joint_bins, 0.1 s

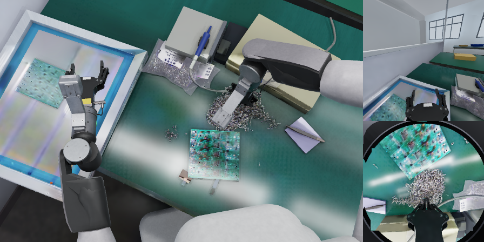R joints 90 34 -122 -81 10 5 58, 441 -176 30, 0 0 -100, 78 63 0, 1. L joints -1 12 2 -102 -10 25 -4, 577 230 174, 96 -12 -24, -13 -99 -2, 70. Camera 110 74 1070, 28 -6 -96, -21 -98 0

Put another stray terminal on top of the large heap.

128 128 128 128 128 128 128 0 128 128 128 128 128 128 128 255
